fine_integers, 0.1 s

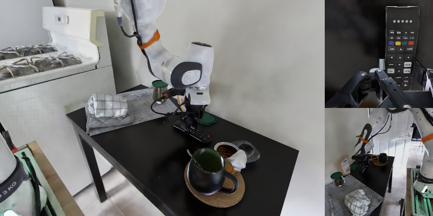R 580 -120 23, 1 0 -100, 100 -1 1, 43. Camera 88 -417 480, 62 58 -53, 69 -72 1
58028,-12004,2300,22349,22041,150,4273

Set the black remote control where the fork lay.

54526,-9670,5300,21754,22670,63,283
